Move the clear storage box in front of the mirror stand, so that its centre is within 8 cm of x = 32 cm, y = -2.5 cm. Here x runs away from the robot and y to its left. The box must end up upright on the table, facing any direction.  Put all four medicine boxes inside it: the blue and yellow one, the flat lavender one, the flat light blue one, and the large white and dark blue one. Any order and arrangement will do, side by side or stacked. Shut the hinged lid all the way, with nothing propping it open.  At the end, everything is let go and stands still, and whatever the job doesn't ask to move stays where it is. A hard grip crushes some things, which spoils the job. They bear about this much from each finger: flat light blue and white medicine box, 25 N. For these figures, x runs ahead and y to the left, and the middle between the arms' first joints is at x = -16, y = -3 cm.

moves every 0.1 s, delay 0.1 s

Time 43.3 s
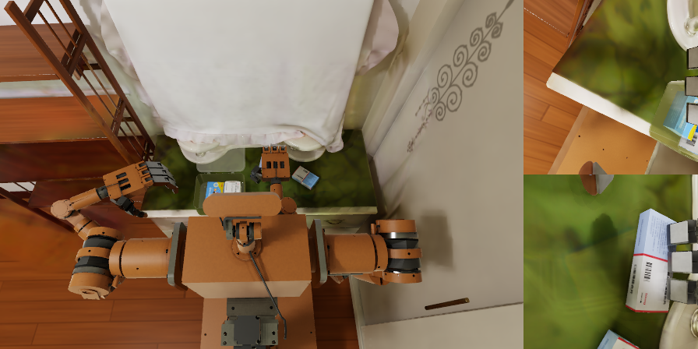C561 R493809417482597487425477437087e561783300 L376782368491597479524523594115e362783307

R501501482e510503493
R501501475e512504489
R502502473
R501502472
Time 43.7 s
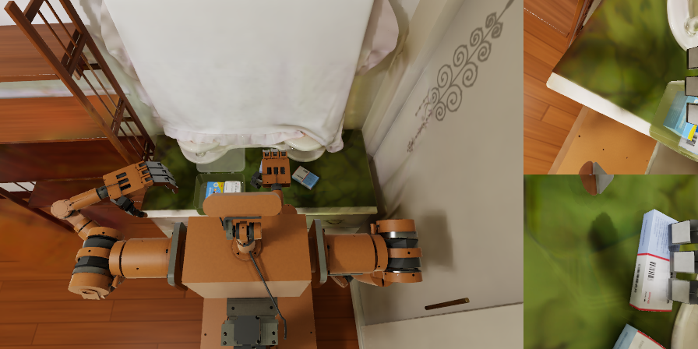C561 R494809407482597487425478437087e564784295 L376782368491597479524523594115e362783307

R501502472
R502501472
R502501475
R501501478
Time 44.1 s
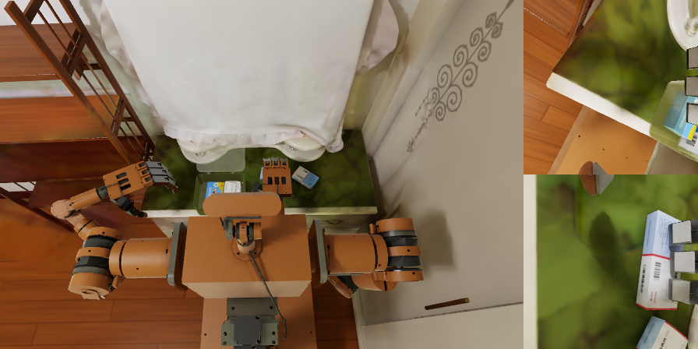C561 R494809396482597487425478437087e567784287 L376782368491597479524523594115e362783307

R501494488
R501487496e501501502
R501483502500499497500e500501507
R503482506500498495500
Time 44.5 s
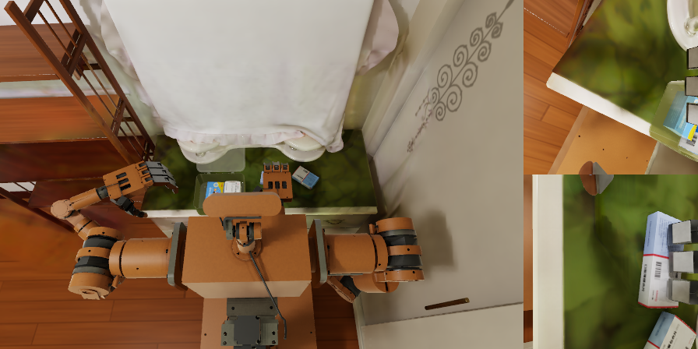C561 R496806392485598485425479437086e567784286 L376782368491597479524523594115e362783307

R508488512500495487500
R513495519500493480500
R515498522500491478494
R516499522499490478494
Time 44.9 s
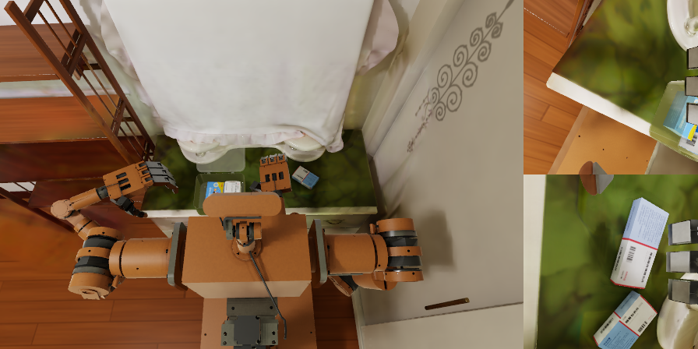C561 R500802399513598486429499429078e568784293 L376782368491597479524523594115e362783307

R516501521499490478500
R516502520499490479500
R513501516498492483500
R510501513498494487500
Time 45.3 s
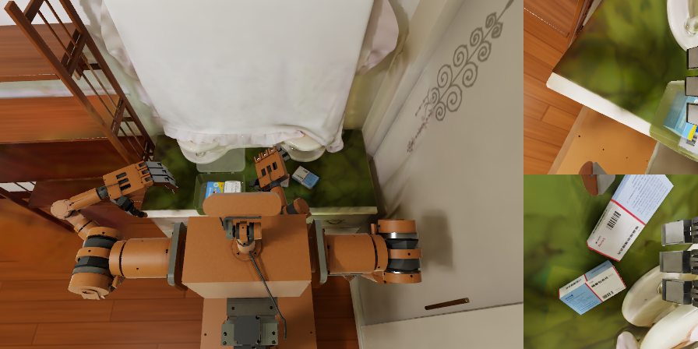C561 R507802408545589489443519420079e571785304 L376782368491597479524523594115e362783307

R505501507499497494500
hold
hold
hold
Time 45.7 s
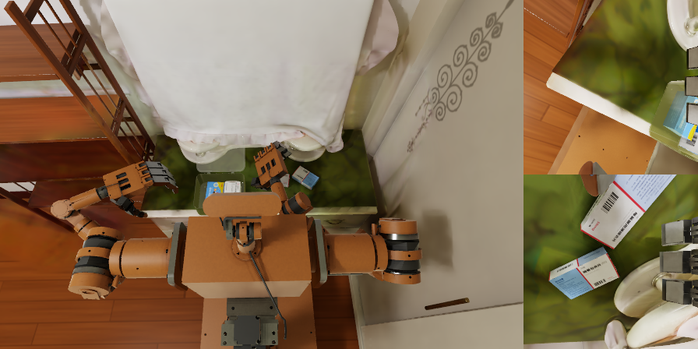C561 R509803410551586489446522419079e573785309 L376782368491597479524523594115e362783307

hold
R501507500500498500500
R502515500501496500500
R502517500501497500500
R502517500
R501513501500500500492
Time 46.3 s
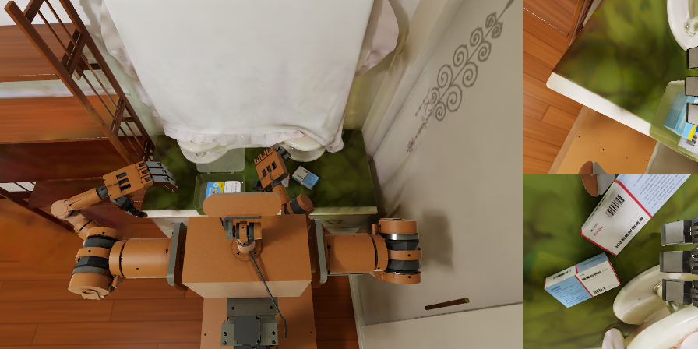C561 R509809410550586492449522417079e576785308 L376782368491597479524523594115e362783307

R501509501500500500492
R500505501500500500486
R500502502500500500484
R501501503500500500488
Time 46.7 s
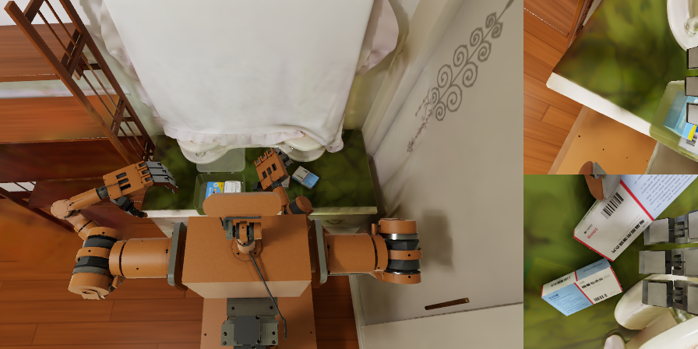C561 R510812410550586492449522417055e577785307 L376782368491597479524523594115e362783307

R501501503500500500485
hold
hold
R500491499
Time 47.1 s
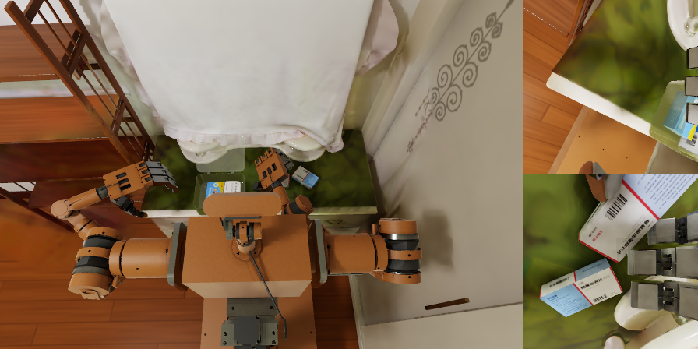C561 R510812411551586492449522417039e577785308 L376782368491597479524523594115e362783307

R500482498
R500475496
R500470496
R499483497
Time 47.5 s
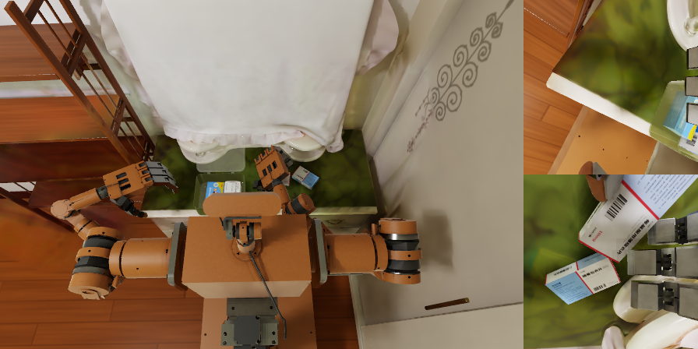C561 R510803410551586491449522417039e577785309 L376782368491597479524523594115e362783307

R499496499
hold
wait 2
R499499502e500500501
R496495506502499501500e499499503
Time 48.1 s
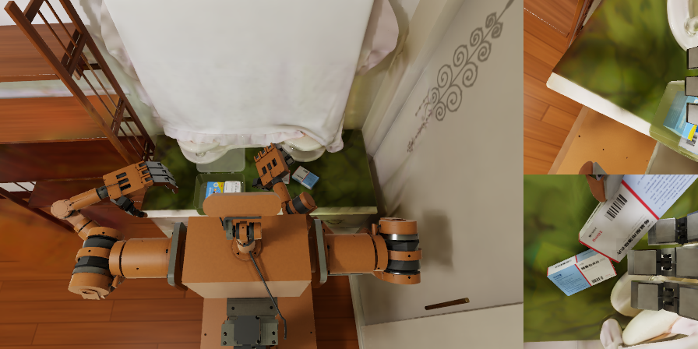C561 R509801410551586492449522417039e576785311 L376782368491597479524523594115e362783307

R491491512505498502500e499499504
R486485518507497503500e497498507
R482479522508496505500e495498509
R478475525510495506500e494497511
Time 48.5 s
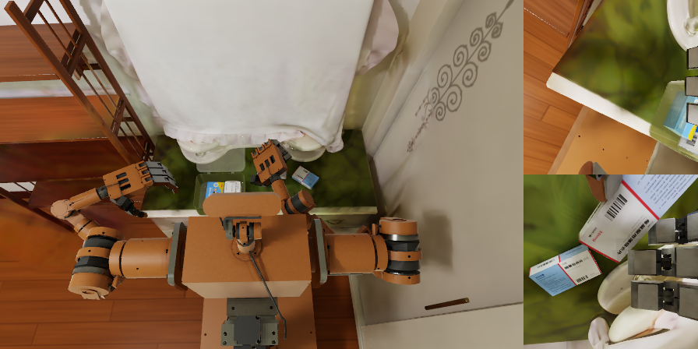C561 R504795416546589502452527417039e575784313 L376782368491597479524523594115e362783307

R474471528512494506500e494496514
R469467528513492506500e493495516
R466463526513490505500e492494516
R462461524513488505500e491493517
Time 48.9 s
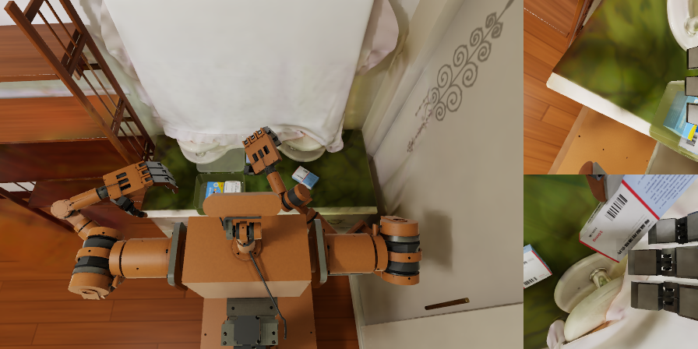C561 R491782428536590523458537417039e572782319 L376782368491597479524523594115e362783307

R458461520514486506500e491493518
R455462514514484504500e491492519
R452463509513482502500e490490520
R450467503511481502500e489489520
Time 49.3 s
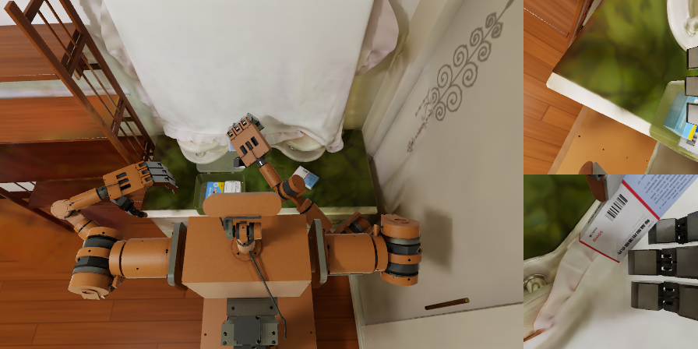C561 R471766434521586547475551418039e568779327 L376782368491597479524523594115e362783307

R451472496510480500500e489489520
R451479489509478498500e490488521
R453486484508477496500e490487520
R455494478506477494500e489486519
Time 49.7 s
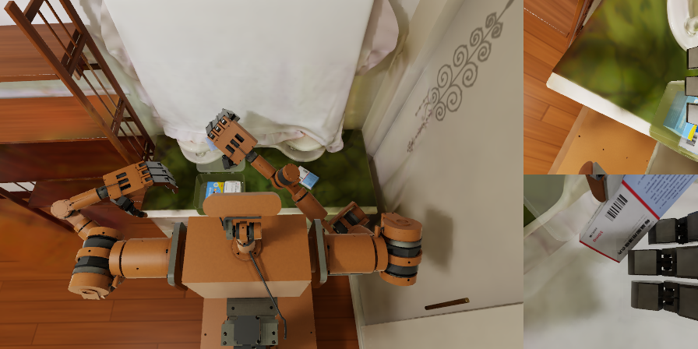C561 R450757430504579561502561421039e563773335 L376782368491597479524523594115e362783307

R460501474504477492500e489486518
R467509472503477490500e489485517
R473515471502478488500e490485516
R480520470500479487500e490485515
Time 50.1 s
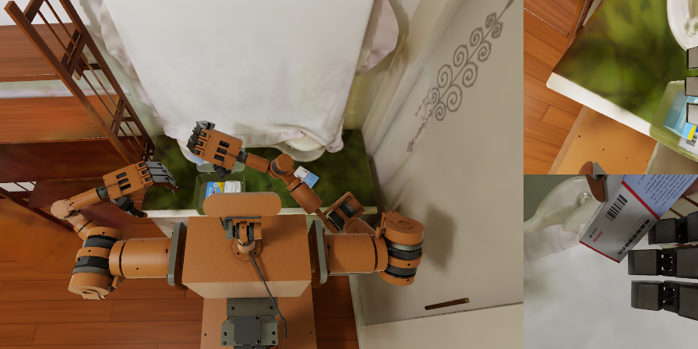C561 R435761418493577563537561430039e558767343 L376782368491597479524523594115e362783307

R488524470499480487500e491486514
R495527470498482486500e492486512
R501527472497484485500e492486511
R506527475497485485500e492486511
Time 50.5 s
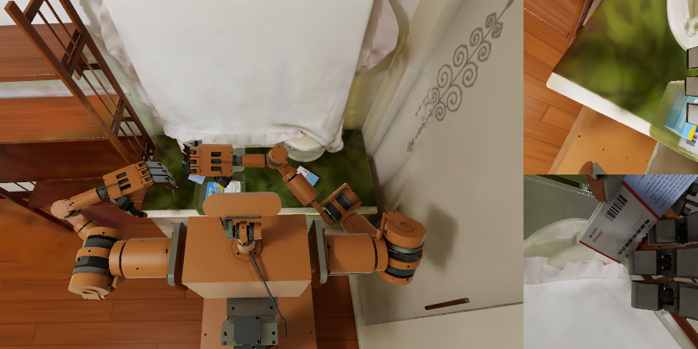C561 R432772404492581558566548442039e555762348 L376782368491597479524523594115e362783307

R510525477497486486500e492487509
R512522480497488487500e493489508
R514519483497490488500e494490507
R514516487497492489500e496492505
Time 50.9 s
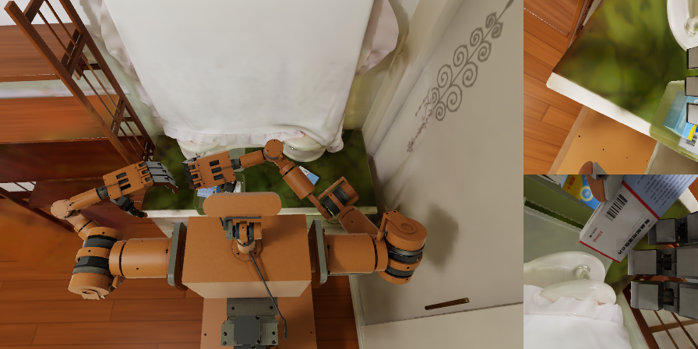C561 R438782396499585553584530454039e552757352 L376782368491597479524523594115e362783307

R512513490498494491500e497494504
R509509493499496494500e498496502
R506505496499498497500e499499501
R502501499e500500500
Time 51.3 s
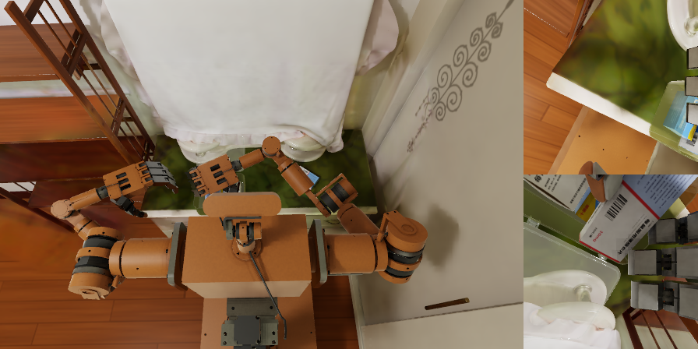C561 R442786392504586551589520459039e550755353 L376782368491597479524523594115e362783307

hold
hold
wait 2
R498508502500500503500
R496516505500500505500
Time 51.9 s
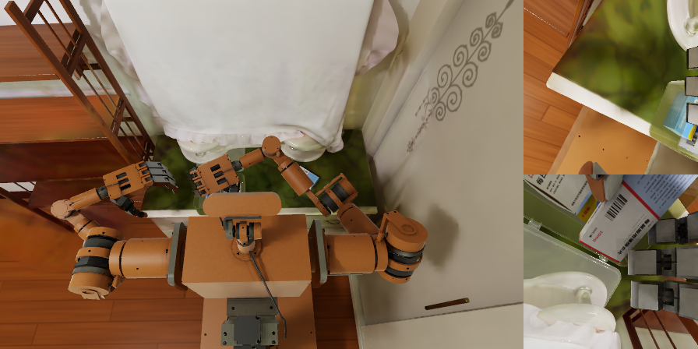C561 R441787393502586552589522460039e550755353 L376782368491597479524523594115e362783307

R498515503499500503500
R500512500
R500510499
R500510499
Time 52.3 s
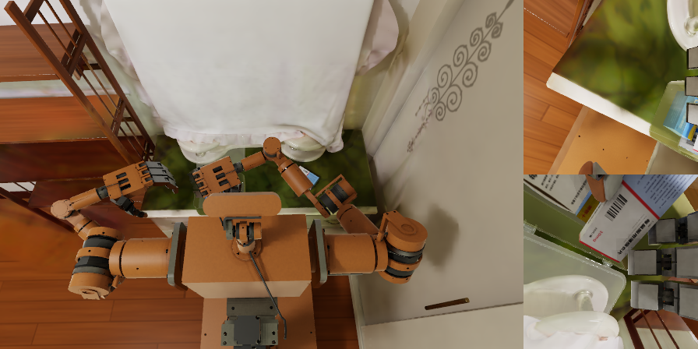C561 R441793394500586551588524459039e550755352 L376782368491597479524523594115e362783307

R500510500
R500510500
R500505500
hold
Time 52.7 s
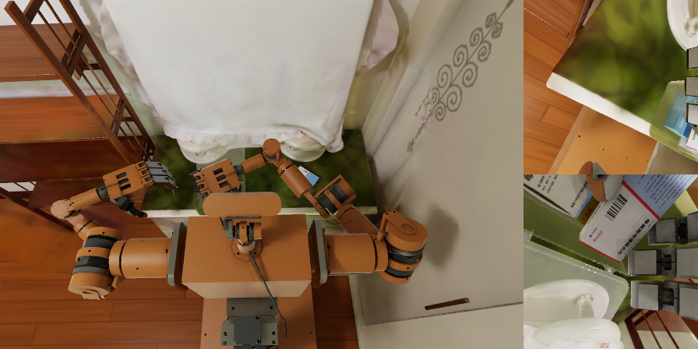C561 R441796394500586550588524459039e549755352 L376782368491597479524523594115e362783307

hold
hold
R500500500500500500513
R501499500500500500513
